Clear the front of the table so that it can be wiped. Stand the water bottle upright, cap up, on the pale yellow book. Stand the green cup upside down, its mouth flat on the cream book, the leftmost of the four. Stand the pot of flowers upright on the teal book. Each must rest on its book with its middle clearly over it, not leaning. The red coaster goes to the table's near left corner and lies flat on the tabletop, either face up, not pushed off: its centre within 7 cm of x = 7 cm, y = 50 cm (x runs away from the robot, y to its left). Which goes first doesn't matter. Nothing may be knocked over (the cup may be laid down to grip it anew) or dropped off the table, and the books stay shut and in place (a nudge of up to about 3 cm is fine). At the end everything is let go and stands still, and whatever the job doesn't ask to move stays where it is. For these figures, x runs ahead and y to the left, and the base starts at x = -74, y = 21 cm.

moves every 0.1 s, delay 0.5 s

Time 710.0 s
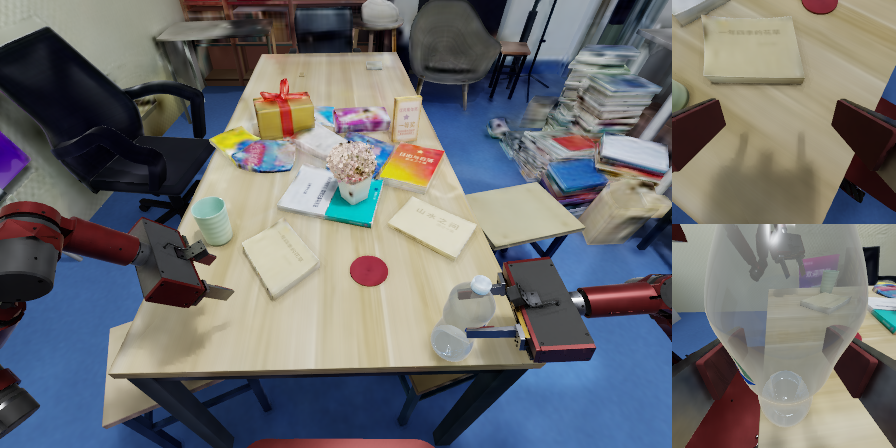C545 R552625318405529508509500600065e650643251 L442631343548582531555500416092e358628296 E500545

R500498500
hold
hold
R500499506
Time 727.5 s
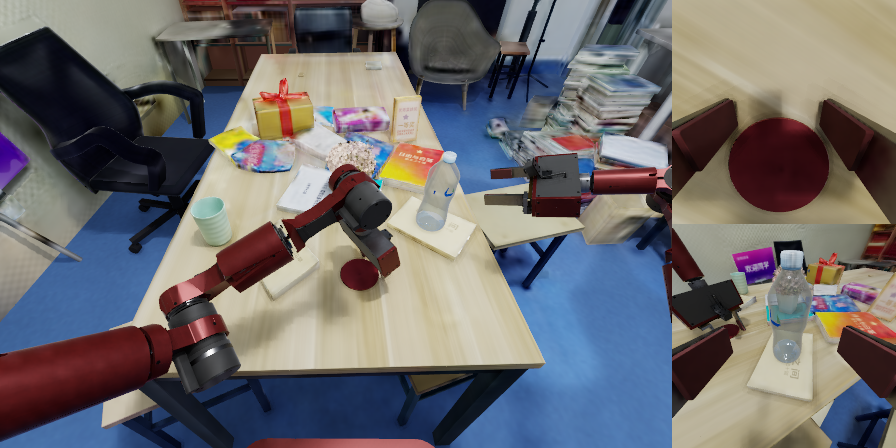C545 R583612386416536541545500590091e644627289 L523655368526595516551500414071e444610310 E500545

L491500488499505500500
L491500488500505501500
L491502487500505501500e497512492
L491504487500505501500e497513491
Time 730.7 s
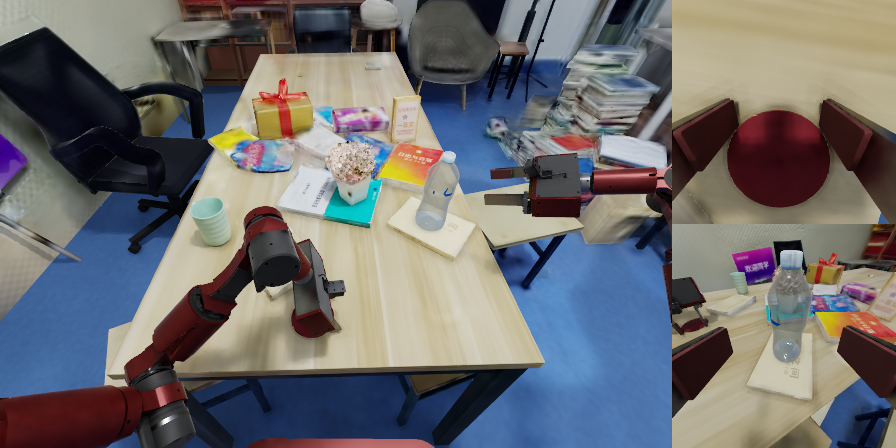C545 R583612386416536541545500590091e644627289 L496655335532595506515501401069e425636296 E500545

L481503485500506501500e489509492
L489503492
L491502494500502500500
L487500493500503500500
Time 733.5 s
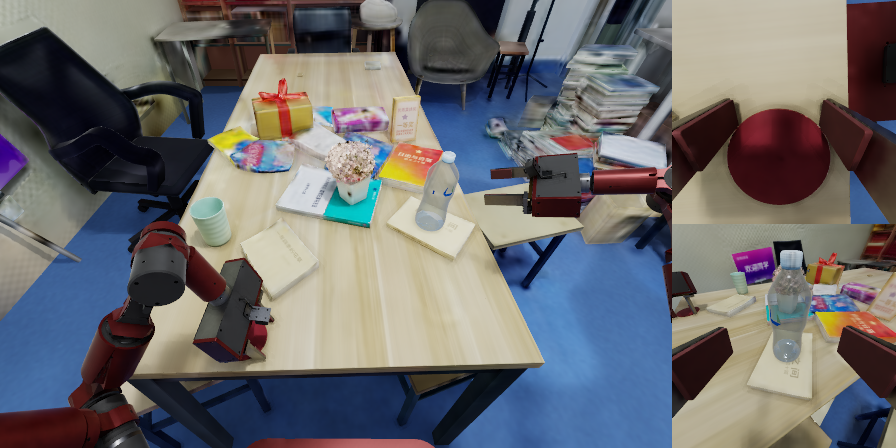C545 R583612386416536541545500590091e644627289 L462655323531595498491501400070e403645290 E500545

L485500500
L485500500500502501500
L485500501
L489500501
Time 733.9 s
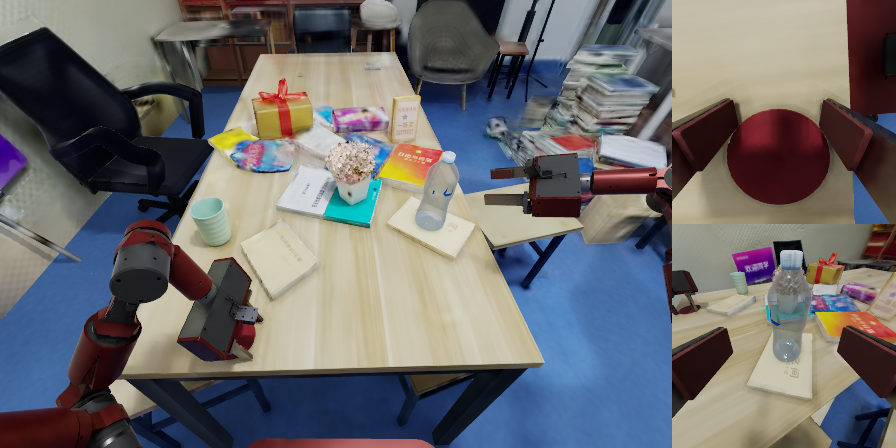C545 R583612386416536541545500590091e644627289 L457655323531595497489501401070e398645289 E500545

L488500500500501500500
L486500500
L485500501500502501500
L485501501
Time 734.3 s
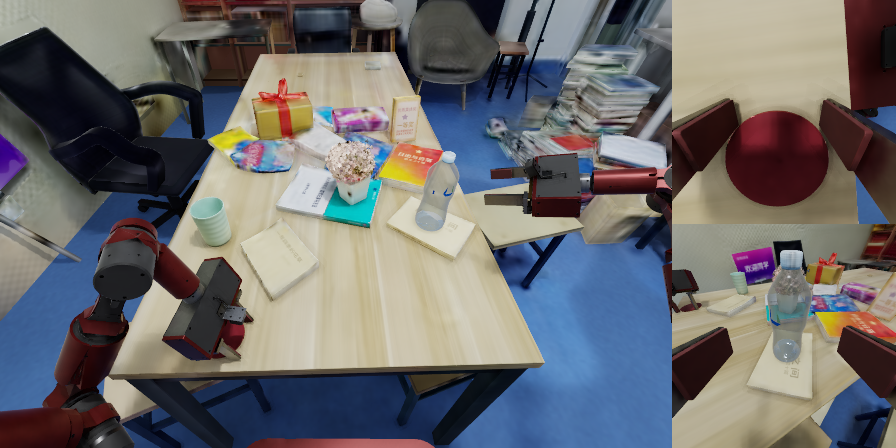C545 R583612386416536541545500590091e644627289 L452655323531595496487500401070e395645289 E500545

L485502501
L481503501e484500495
L485500501500501500500
L473503502e481499494
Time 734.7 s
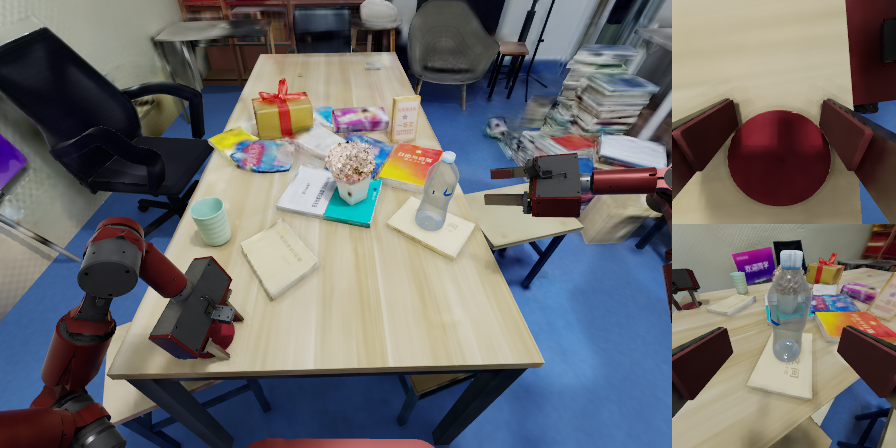C545 R583612386416536541545500590091e644627289 L446655323531595496485500401070e390645289 E500545

L484502501
L478504502500502501500e486500494
L486501501
L472507503500503502500e484500492
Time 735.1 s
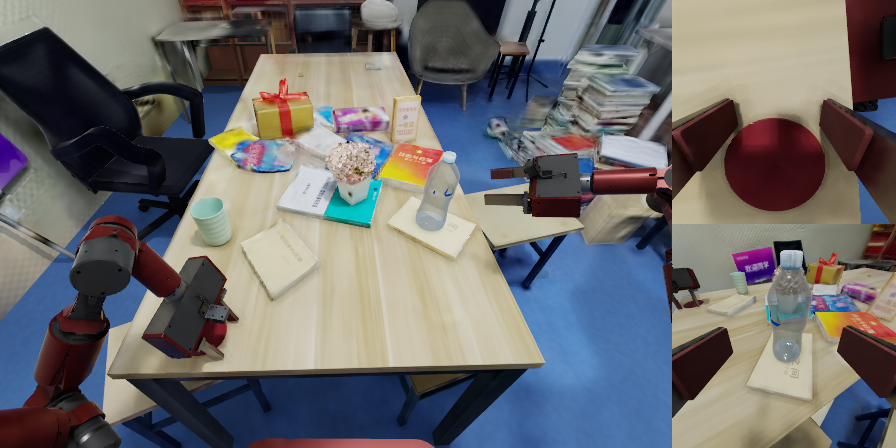C545 R583612386416536541545500589091e644627289 L442655324531595495485500401070e388644289 E500545

L486504501e495502494
L481507501500502502500e495503493
L490501500
L475509503501503503500e490502492
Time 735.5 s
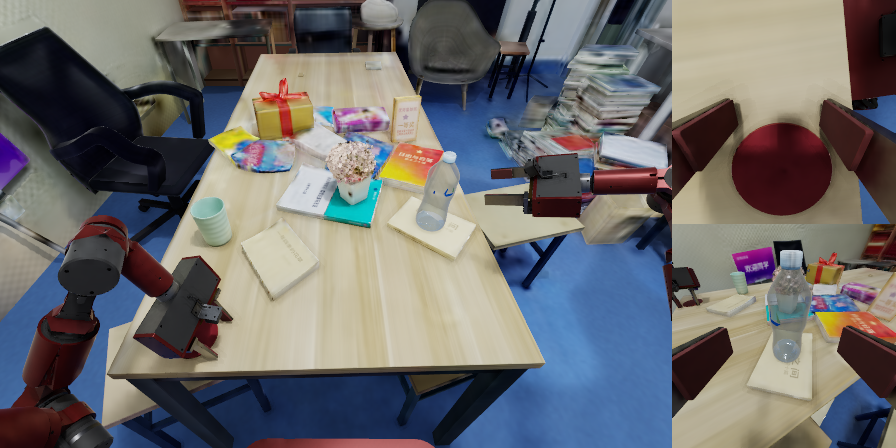C545 R583612386416536542545500589091e644627289 L439655324531595495484500401070e384644288 E500545

L476507503501501503500e493502493
L474509503500501503500e488501492
L482506502500502503500e492500496
L472508503500500504500e487500493
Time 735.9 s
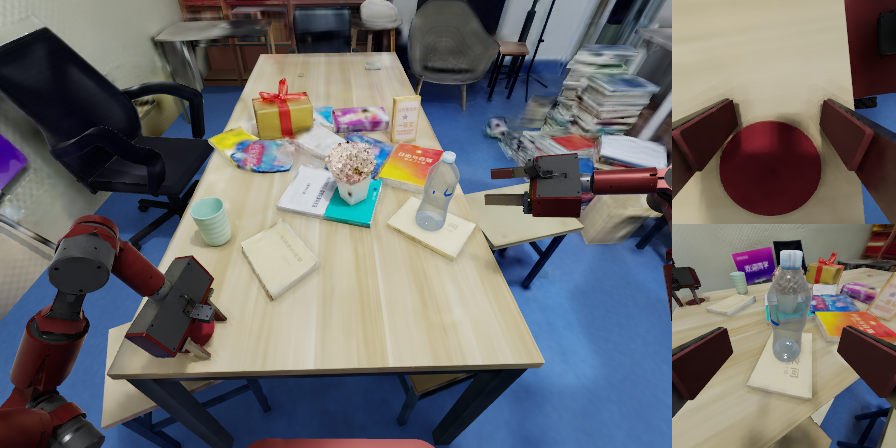C545 R583612386416536542545500589091e644627289 L436655324532595495484500401070e380644288 E500545

L487503501
L473511503501502504500e487501492
L485508502500503502500e497503493
L472512504501503504500e488501491
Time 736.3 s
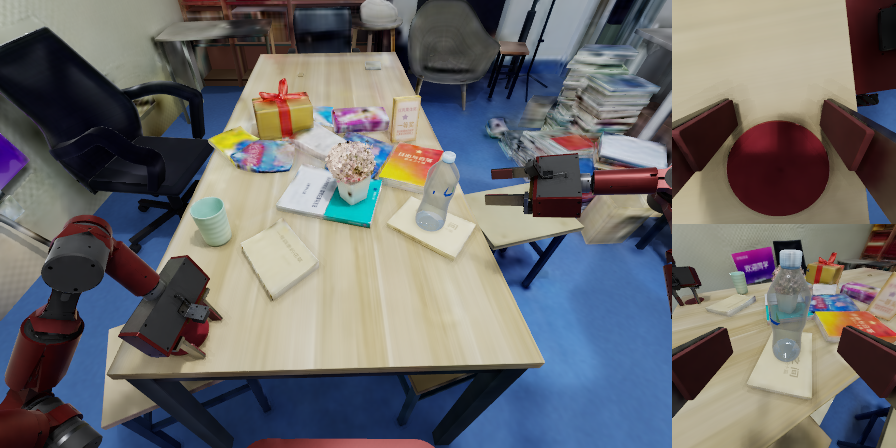C545 R583612386417536542545500589091e644627289 L435655324532594495483500402071e379644287 E500545

L480508502500501504500e491501494
L479508503501504504500e492500495
L489502501
L465515506501502505500e485501490
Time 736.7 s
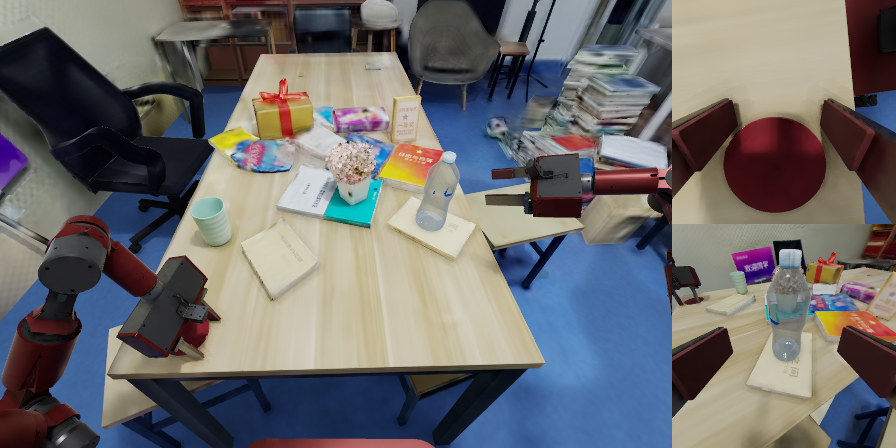C545 R583612386417536542545500589091e644627289 L434655324532595495485500401071e378644287 E500545

L486505502e500503494
L470515505500502505500e488502490
L481510503501502504500e493501494
L492502501
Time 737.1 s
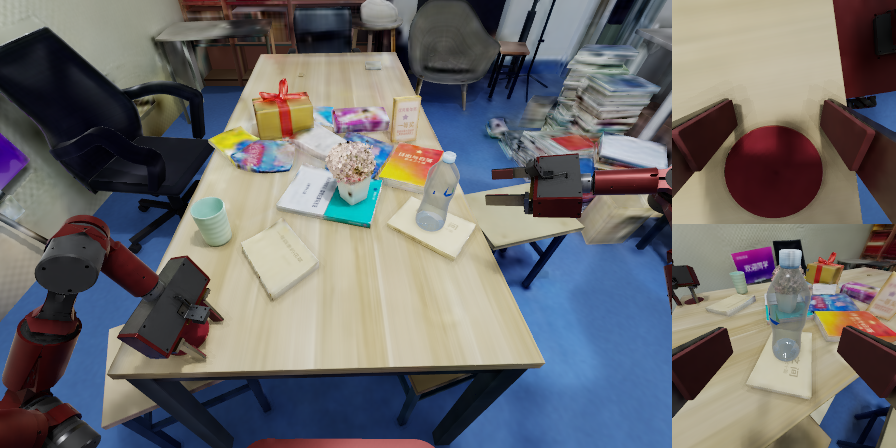C545 R583612386417536542545500589091e644627289 L434655324534594494483500401072e378643287 E500545

L500500500500500500500 B500500500
L500500500500500500500
L500503501
L503501500
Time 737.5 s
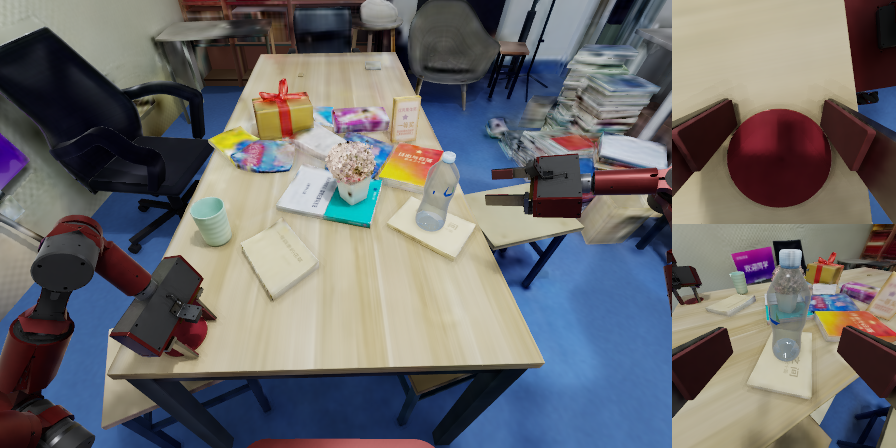C545 R583612386417536542545501589091e644627289 L433655324534594495483501401072e376643286 E500545

hold
hold
hold
Le486494502
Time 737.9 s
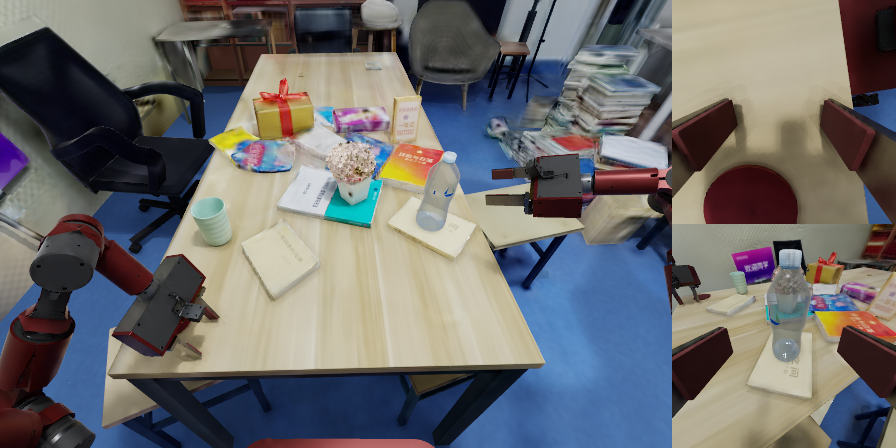C545 R583612386417536542545501589091e644627289 L433655324534594495482501402072e376643287 E500545

Le473488505
Le469484506
Le469482507
Le466478508
Le462474509
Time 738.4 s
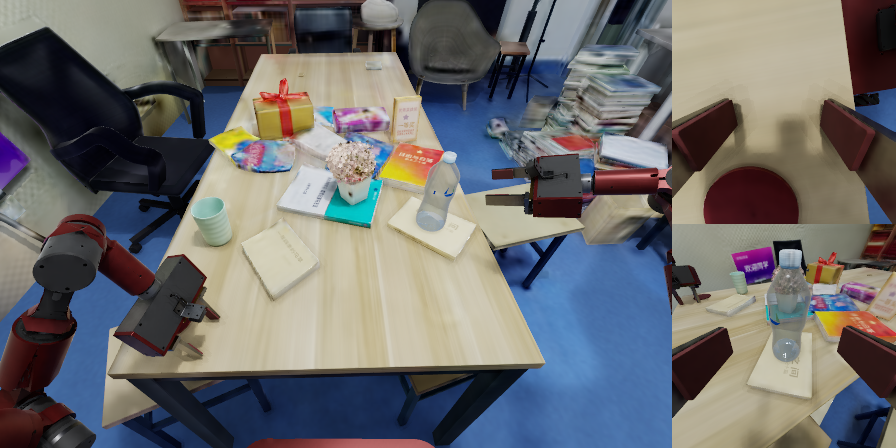C545 R583612386417536542545501589091e644627289 L434655324534594495483501402072e376642287 E500545

Le462472509
L499501498e463469509
L499501498e463466510
L499501498e470471508
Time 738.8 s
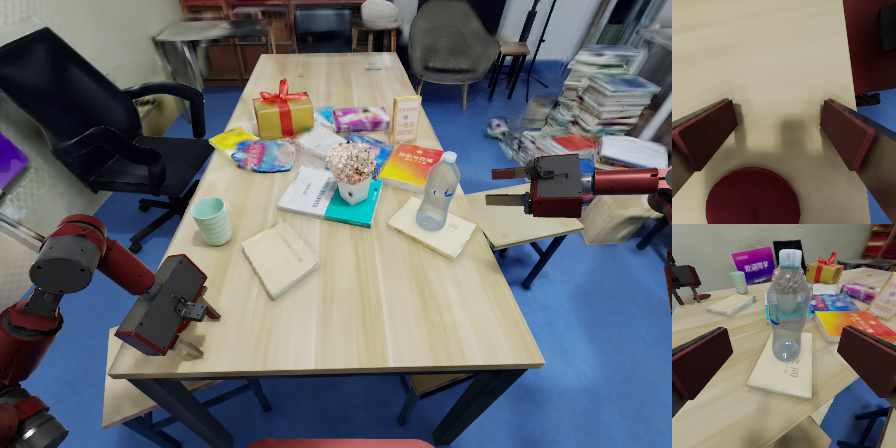C545 R583612386417536542545501589091e644627289 L434655325534594495482501402072e366637289 E500545

L498501498
L499502498
hold
hold
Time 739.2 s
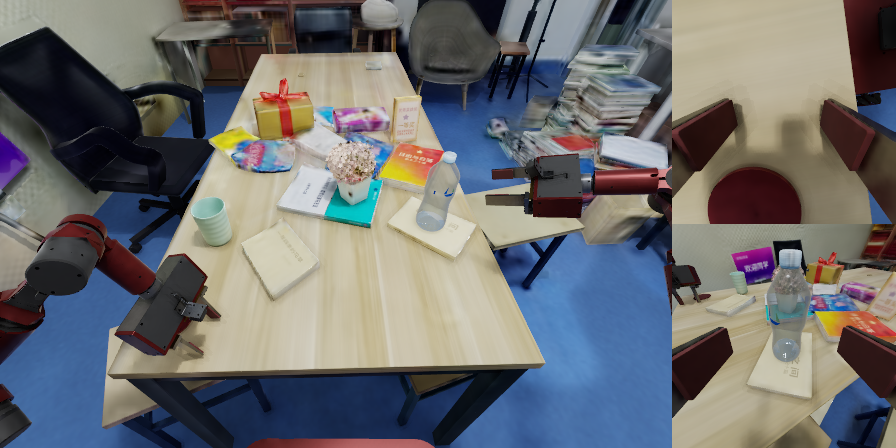C545 R583612386417536542545501589091e644627289 L434655325534594496482502402071e356630292 E500545

hold
hold
hold
hold
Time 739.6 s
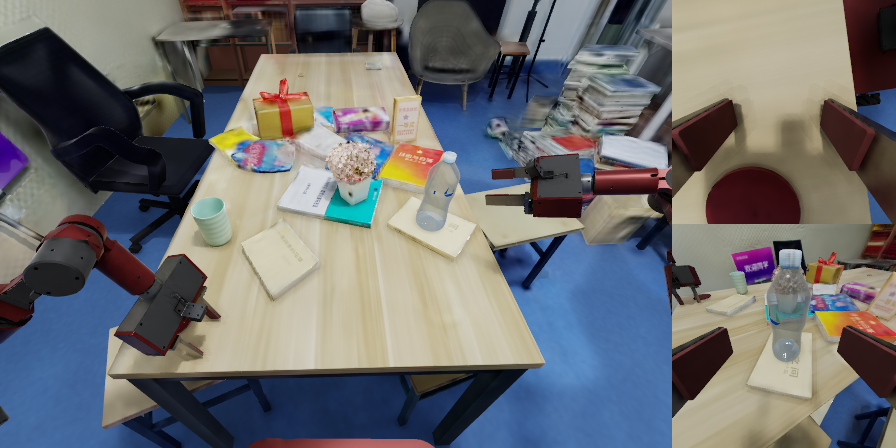C545 R583612386417536542545501589091e644627289 L434655325534594495482501402071e351625294 E500545

hold
hold
hold
L502493500500500500521
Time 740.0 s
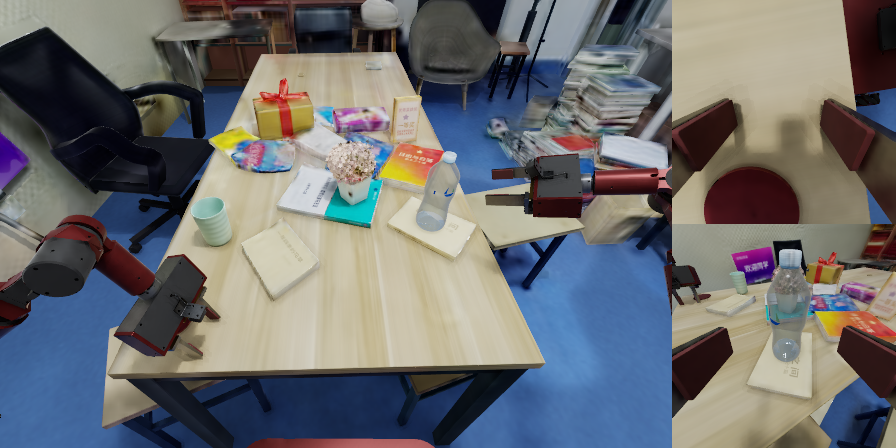C545 R583612386417536542545501589091e644627289 L434655324534594495482501402071e350623294 E500545

L504487499500500500521
L503486500500500500505
L501487501
L495490507500496495500
L490493513499493491500
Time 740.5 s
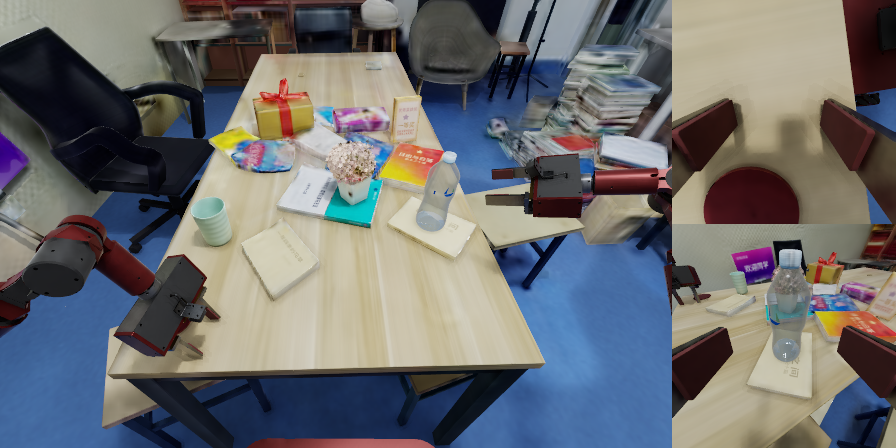C545 R583612386417536542545501589091e644627289 L434654324534594495483501402080e350623295 E500545

L483497521499489486500
L479498528500485481500
L476500529500483479500
L476501530501483478500
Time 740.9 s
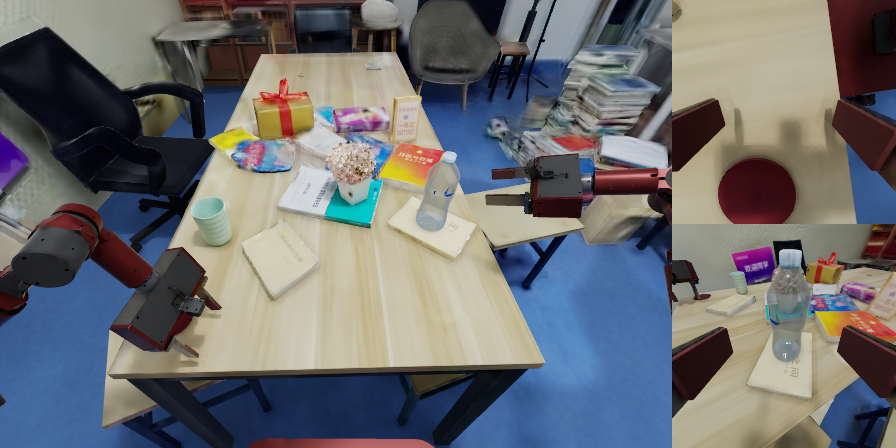C545 R584612386417536542545501589091e644627289 L435649325535594495484501401093e349621296 E500545

L475502531503483478500
L477501531504482479500
L479501532505482479500
L482501532506483479500
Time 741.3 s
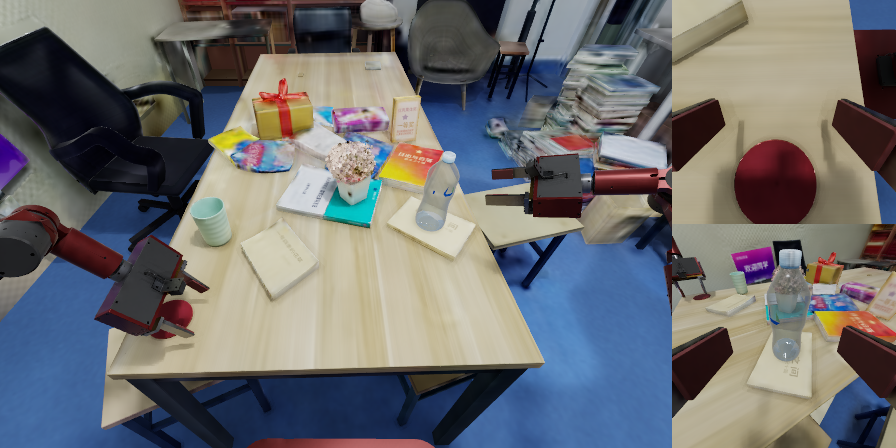C545 R583612386417536542545501589091e644627289 L428647335557582503502502400093e340623283 E500545

L483500533507482479500
L484499533509483480500
L485499532510483481500
L486498532511483482500
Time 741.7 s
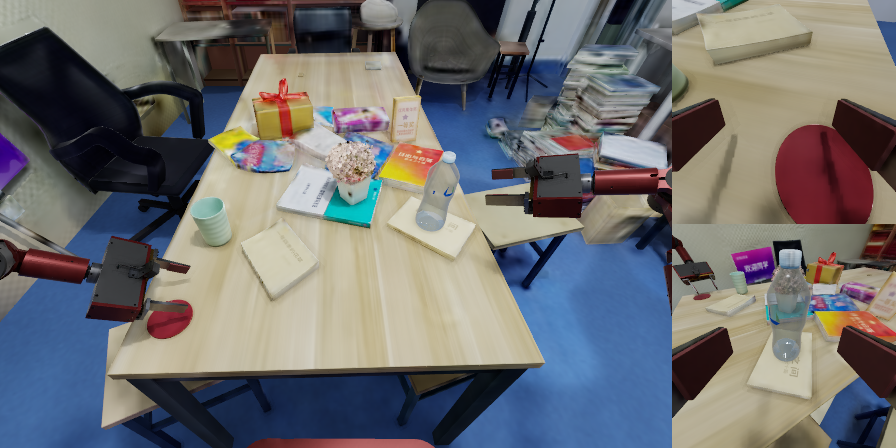C545 R583612386417536542545501589091e644627289 L418647349577559524528502404093e337631263 E500545

L490498526509486486500
L493499521507490489500
L495499514506493493500
L498498508503496496500
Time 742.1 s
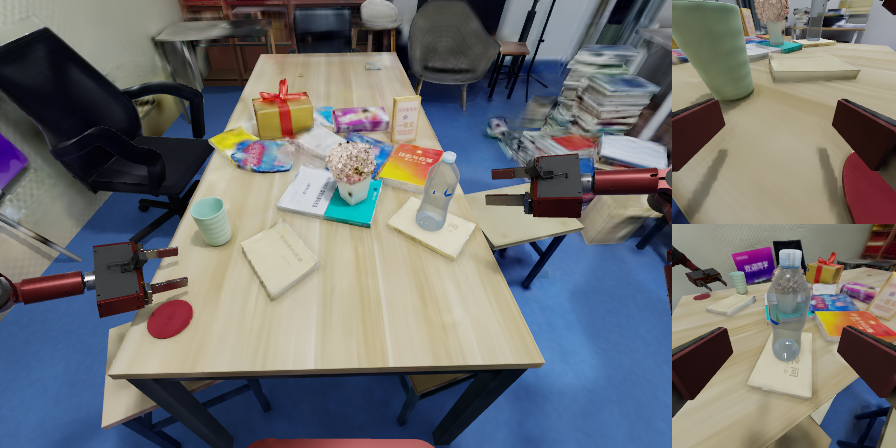C545 R583612386417536542545501589091e644627289 L411646364581530551553501415093e349643252 E500545

L499500504
hold
hold
hold
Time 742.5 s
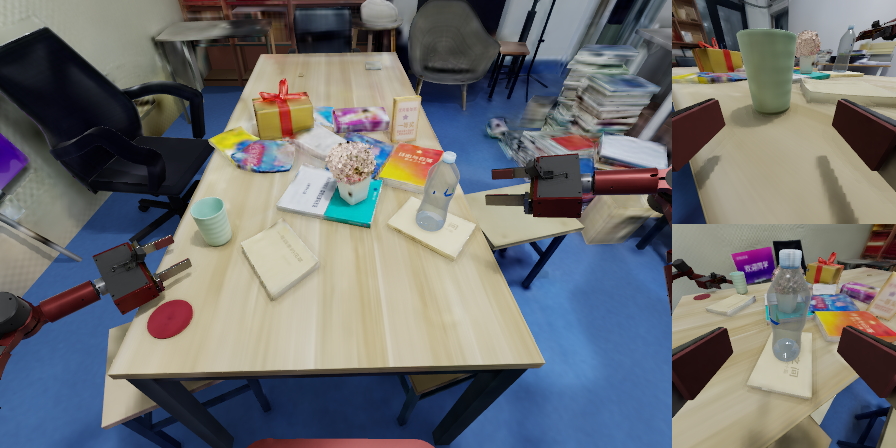C545 R583612386417536542545501589091e644627289 L407646374574507567567500426093e363652248 E500545

L503500504
L506501508501500500500
L512501517
L518501524501500499500
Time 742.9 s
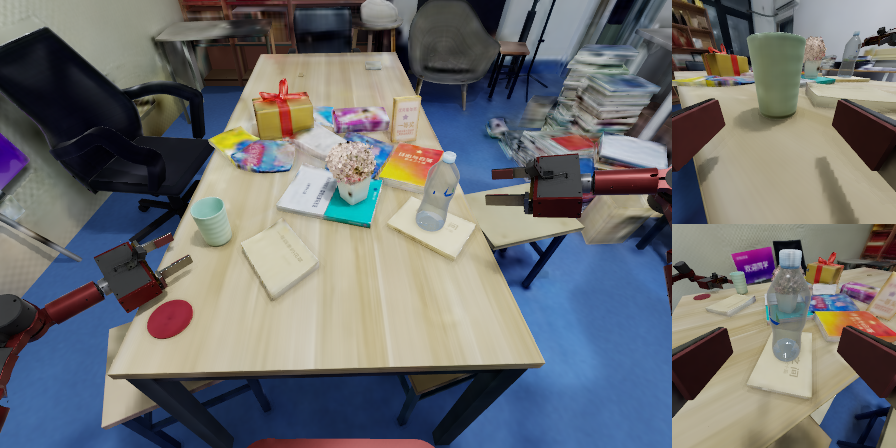C545 R583612386417536542545501589091e644627289 L407646376572504569569499428093e366653249 E500545

L522500526
L525500526
L523500523
L522499521
L514499515
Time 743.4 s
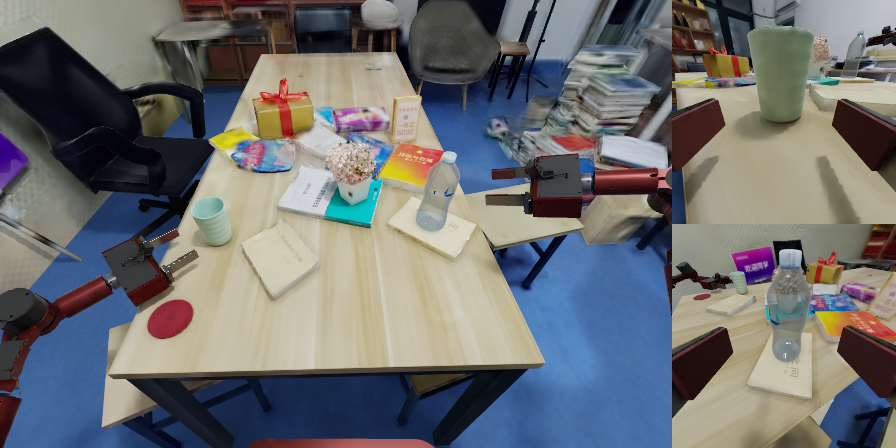C545 R583612386417536542545501589091e644627289 L410646381572503570570500428093e369653253 E500545

L509499509
L504500504500500500460
L501500501500500500460
L500500500500500500460
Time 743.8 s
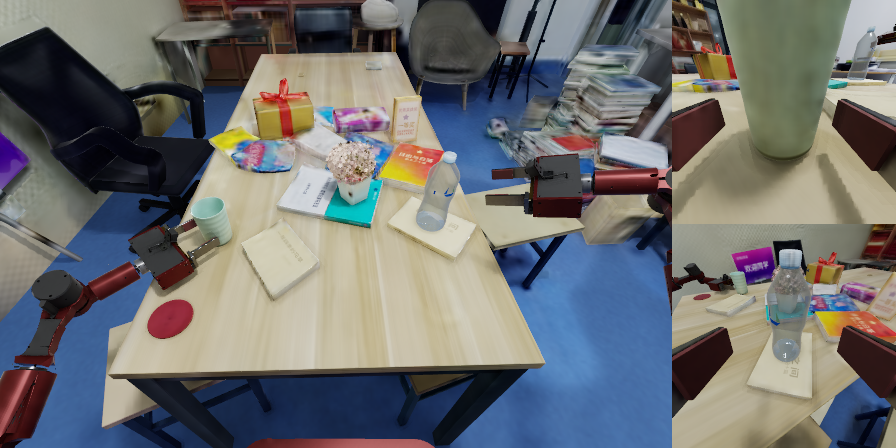C545 R583612386417536542545501589091e644627289 L420646392572502570570500428093e375653262 E500545

L500500500500500500460
L500500500500500500460
L500494500
L500487500
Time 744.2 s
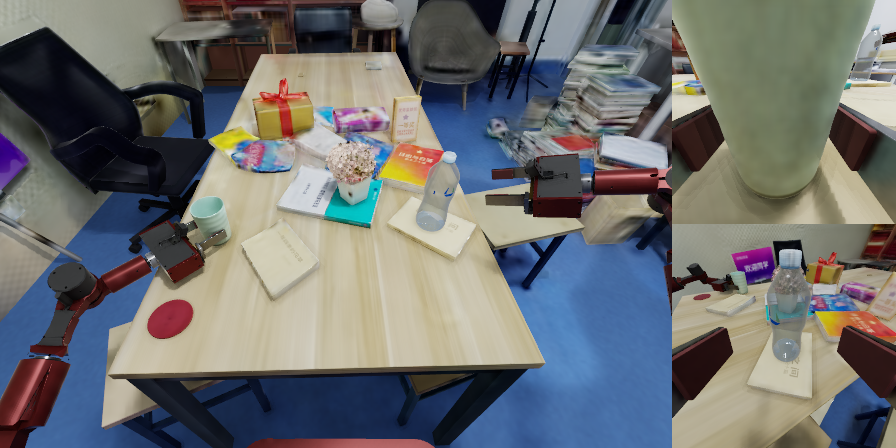C545 R583612386417536542545501589091e644627289 L423646395572502570570500428073e377652266 E500545

L500479500
L500471500
L500477500
L500486500
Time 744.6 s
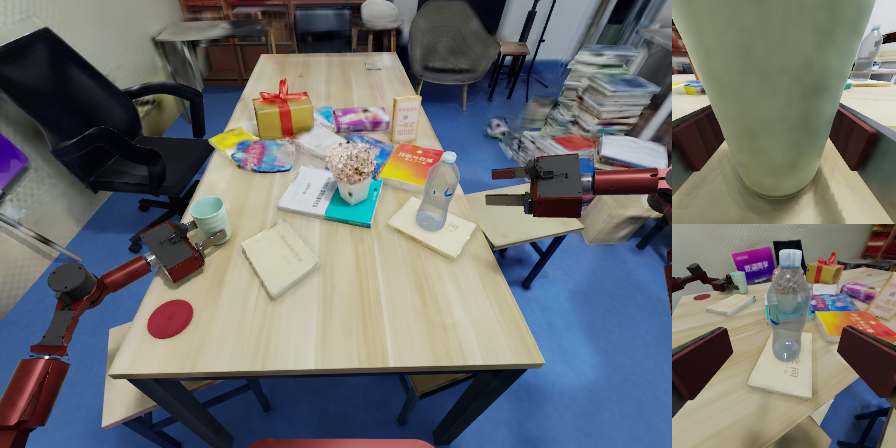C545 R583612386417536542545501589091e644627289 L423646395572502570570500428073e377652266 E500545

L500494500
hold
hold
hold
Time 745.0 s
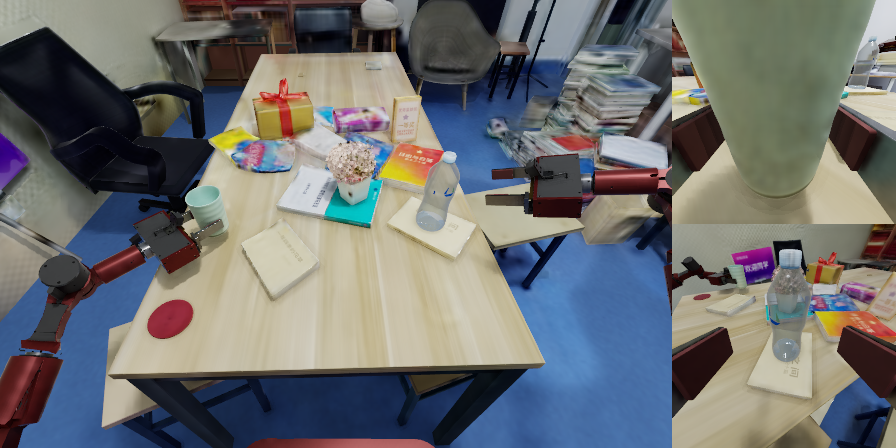C545 R583612386417536542545501589091e644627289 L423636395572502570570499428073e375651267 E500545

L501499499497500497490
L503497498495500495490
L508495495489502489490
L511492493483503483490
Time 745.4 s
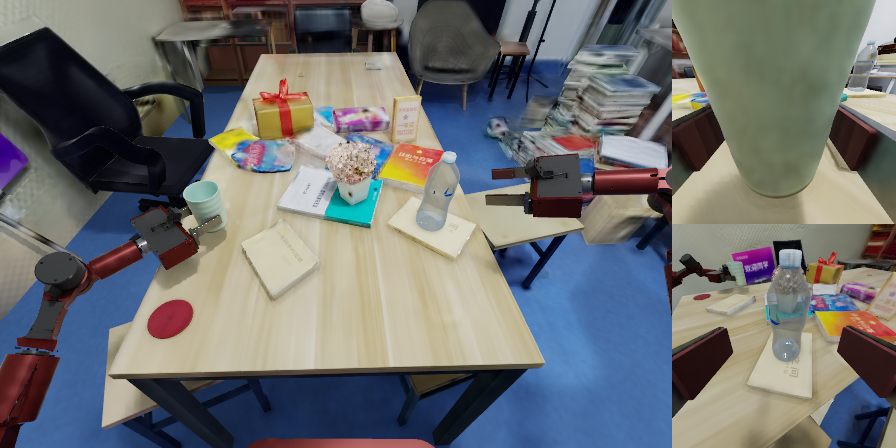C545 R583612386417536542545501589091e644627289 L423634395572502570570500428073e374651267 E500545

L515489490477503478490
L518487488472503474490
L519487488470503472490
L519488489469503472490
L520488489469503473490
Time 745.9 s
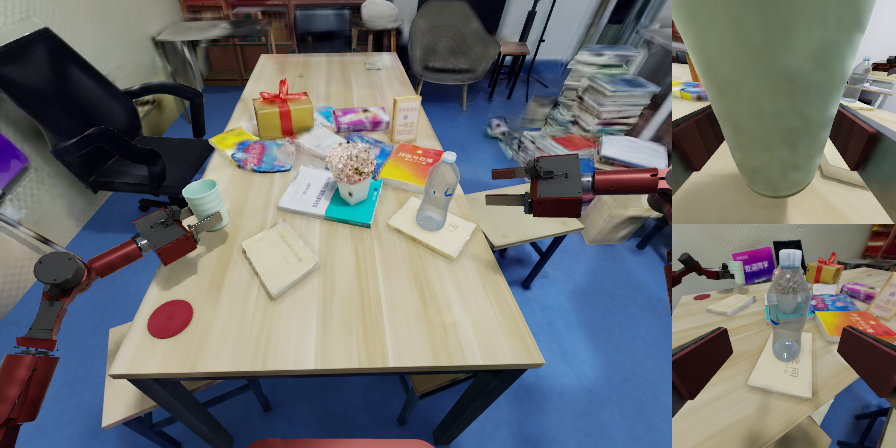C545 R583612386417536542545501589091e644627289 L425632394573502569567480429073e374651267 E500545

L520489489469503473490
L519490489468504474490
L519490490468504474490
L519491491467502474490
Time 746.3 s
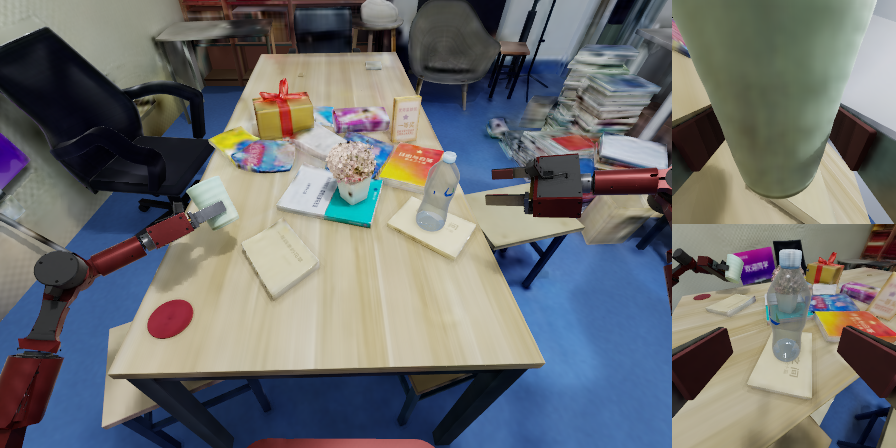C545 R583612386417536542545501589091e644627289 L433626389576501565545428448073e377652267 E500545

L519491491466502474490
L520493492466502474490
L519495494466502474490
L519496494466502474490
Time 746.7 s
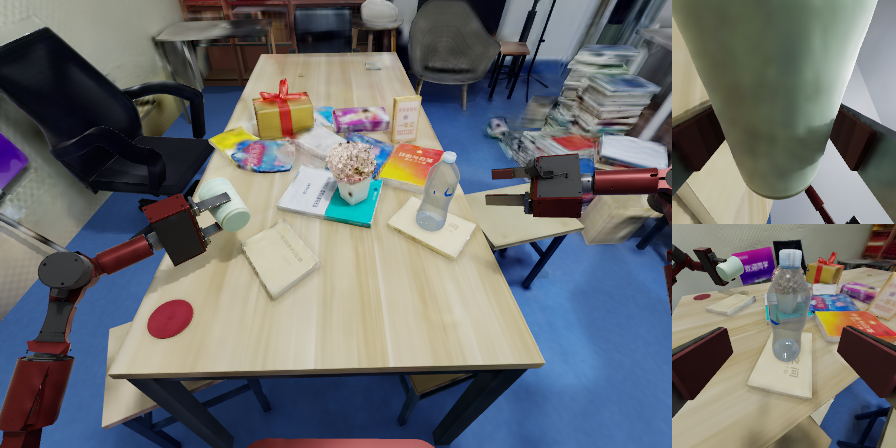C545 R583612386417536542545501589091e644627289 L441622384580501560507400493073e384653267 E500545

L519498495466501475490
L519500495467501476490
L519501495468501477490
L517503495474501481490
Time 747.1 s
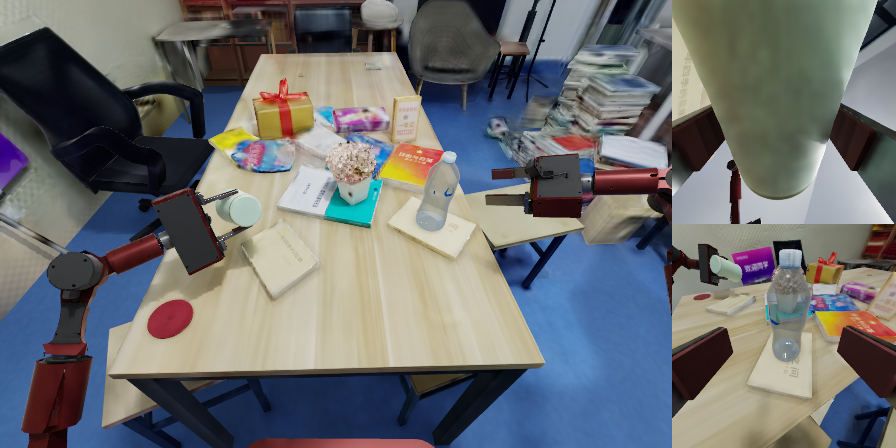C545 R583612386417536542545501589091e644627289 L450619380582501557469417545073e394654268 E500545

L515506495480501486490
L513509495488500491490
L510511496495500496490
L509518496497500498490
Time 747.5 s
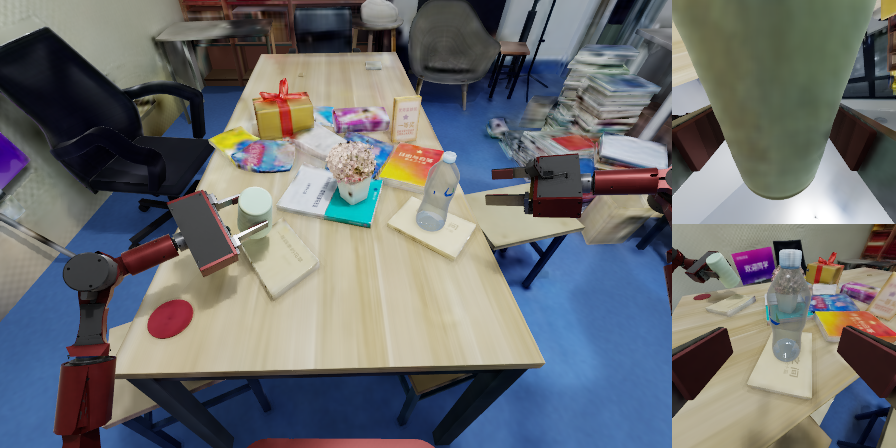C545 R583612386417536542545501589091e644627289 L459618377583500556447467578073e407655267 E500545

L509524496
L507522497
L503516498
L501511499
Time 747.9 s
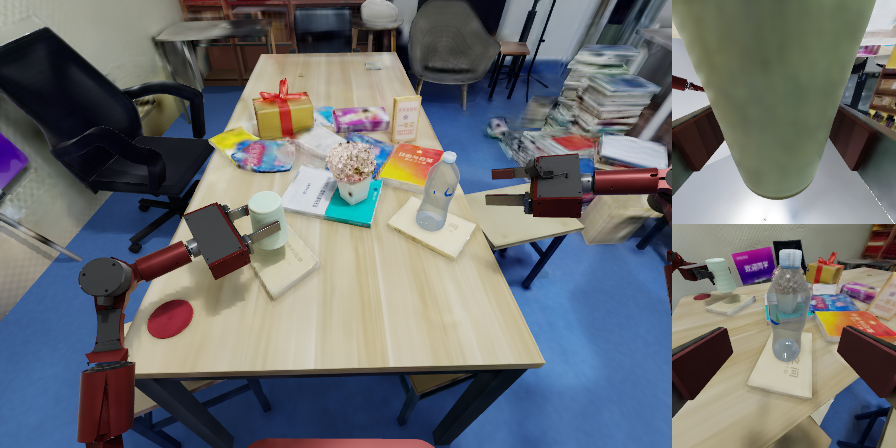C545 R583612386417536542545501589091e644627289 L465621375583499556444498583073e417655264 E500545

L500508500
L500504500
hold
hold
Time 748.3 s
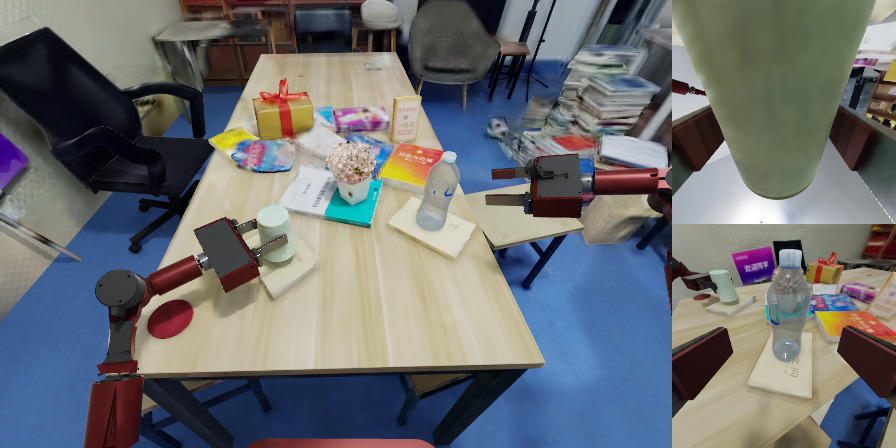C545 R583612386417536542545501589091e644627289 L467630374583500556444500583073e419656260 E500545

hold
L500502500
L500503500
L500503500
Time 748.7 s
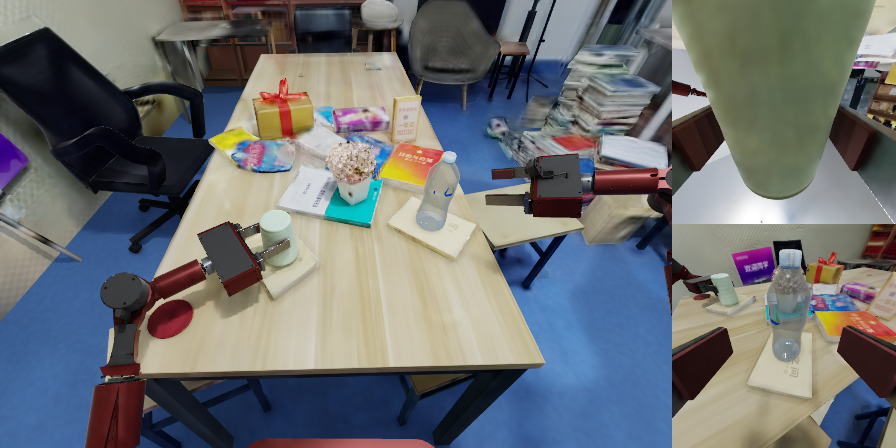C545 R583612386417536542545501589091e644627289 L468632374583499556444501583073e419656259 E500545

L500502500
L500501500500500500521
L500501500500500500521
L500501500500500500512
hold
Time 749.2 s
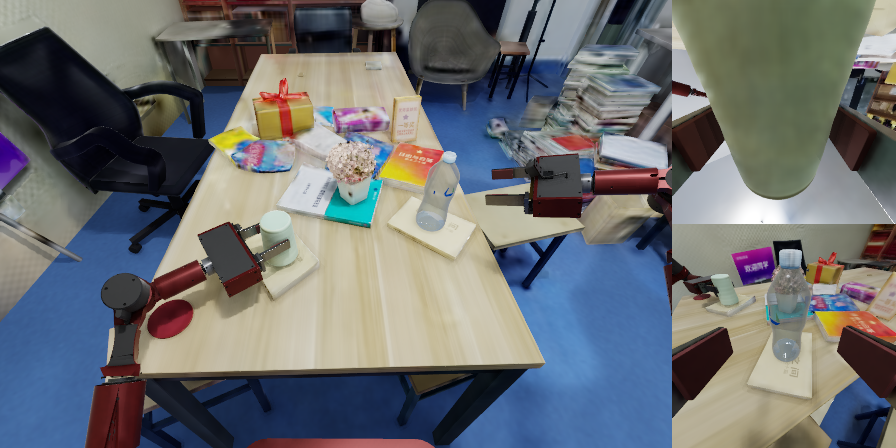C545 R583612386417536542545501589091e644627289 L468632374583499556444500583073e419656258 E500545

hold
hold
L495499496
L490498493
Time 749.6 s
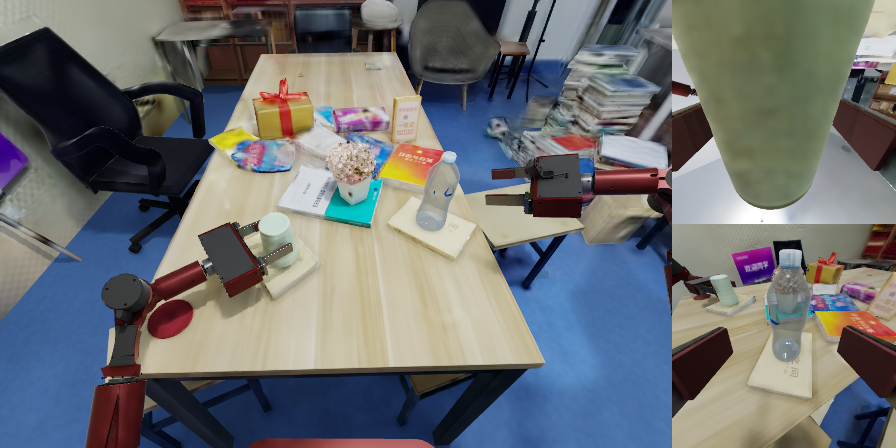C545 R583612386417536542545501589091e644627289 L468633374583499556444500583094e419656258 E500545

L479496485
L469495478499500501500
L465495475498500503500
L463493474498500504500
L472494477498501504500
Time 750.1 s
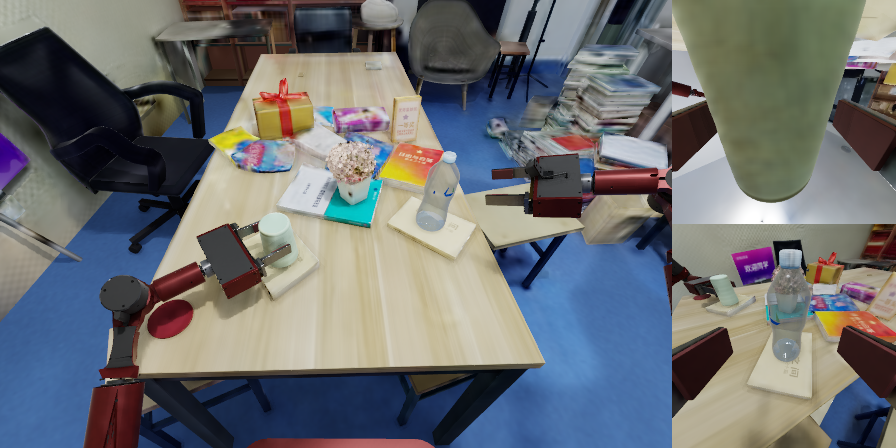C545 R583612386417536542545501589091e644627289 L467633373583499556444500583094e418656257 E500545

L482495480498501503500
L493496486498501502500
L502498491499502502500
L502500496
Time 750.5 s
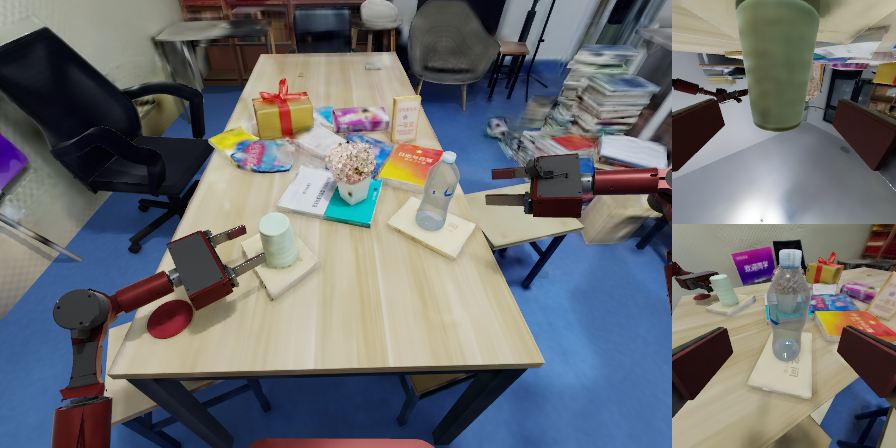C545 R583612386417536542545501589091e644627289 L453630364583502556444501583094e410658252 E500545

hold
hold
hold
hold
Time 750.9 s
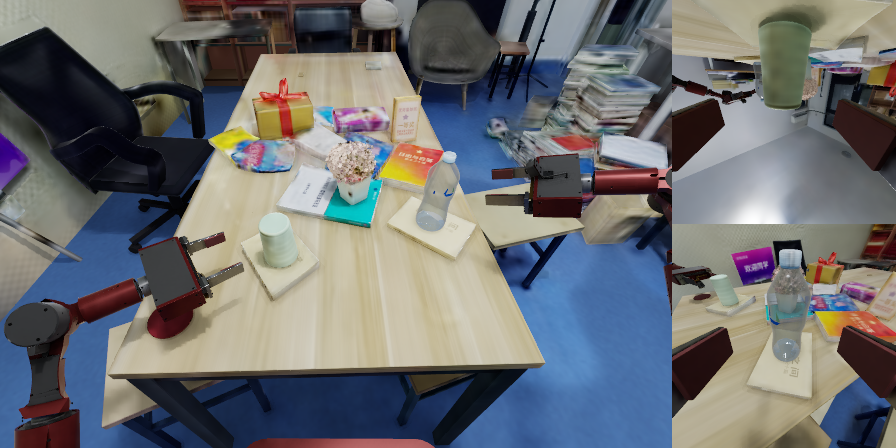C545 R583612386417536542545501589091e644627289 L446628357583507555445501584094e404659249 E500545

hold
hold
hold
hold
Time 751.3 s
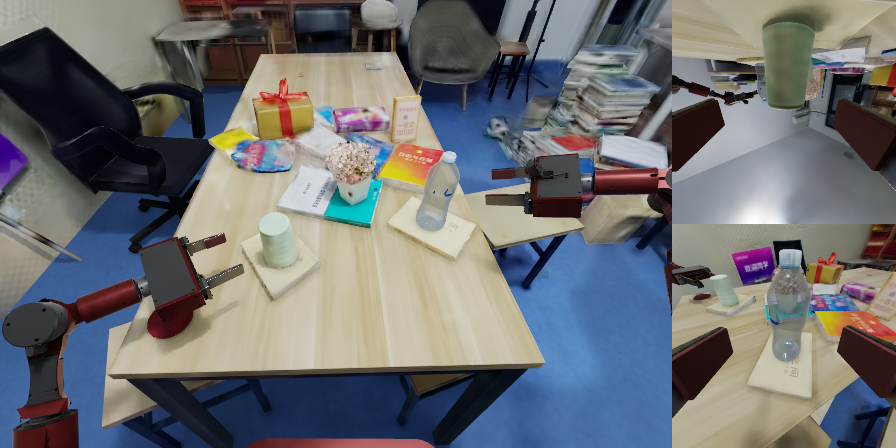C545 R583612386417536542545501589091e644627289 L447628356584507554446500584094e403659249 E500545

hold
hold
hold
hold
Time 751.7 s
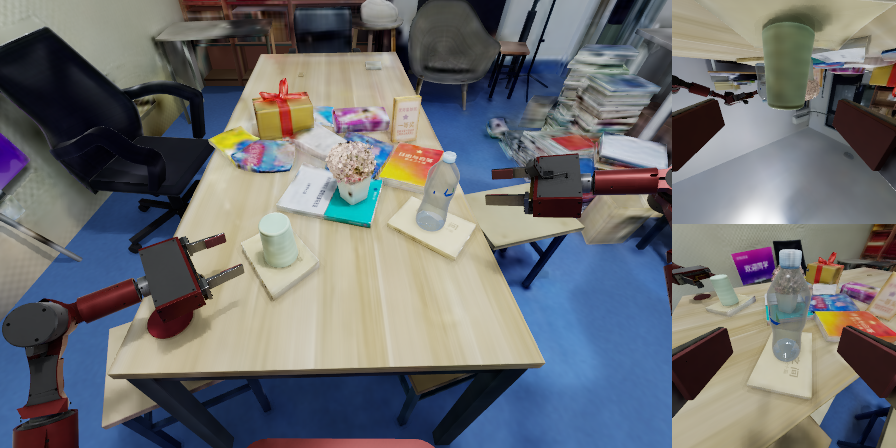C545 R583612386417536542545501589091e644627289 L447628356584507554446500584094e403659249 E500545

hold
hold
hold
hold
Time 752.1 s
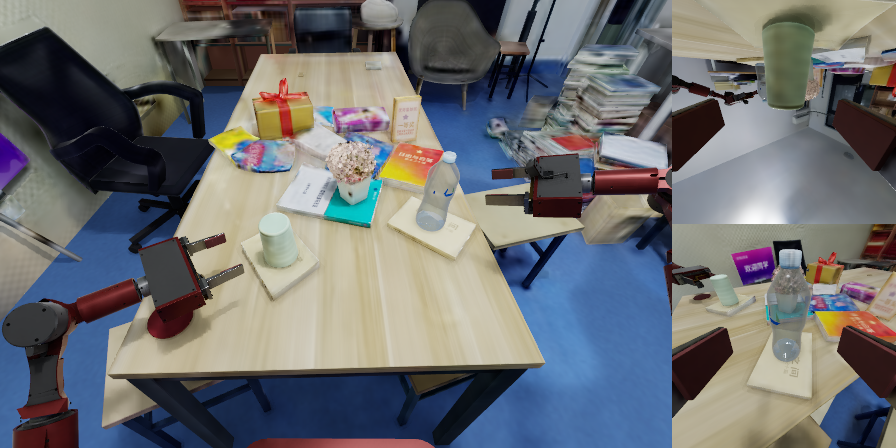C545 R583612386417536542545501589091e644627289 L447628356584507554446500584094e403659249 E500545

done
